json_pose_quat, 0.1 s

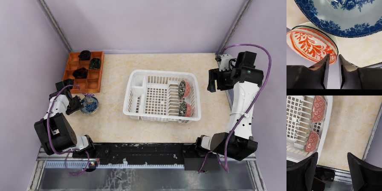R 266 -354 277, 56 15 -82, 19 -98 -4, 66. L 228 448 76, 21 15 -97, -84 -48 -26, 19. Camera -154 -17 947, 48 3 -87, 0 -100 -3
{"right": {"position": [0.266, -0.354, 0.277], "rotation": [0.050, -0.949, -0.086, -0.298], "gripper": 0.066}, "left": {"position": [0.228, 0.448, 0.076], "rotation": [0.117, -0.860, 0.494, -0.056], "gripper": 0.019}}

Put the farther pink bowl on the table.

{"right": {"position": [0.265, -0.354, 0.277], "gripper": 0.067}, "left": {"position": [0.225, 0.446, 0.081], "rotation": [0.109, -0.858, 0.498, -0.059], "gripper": 0.020}}
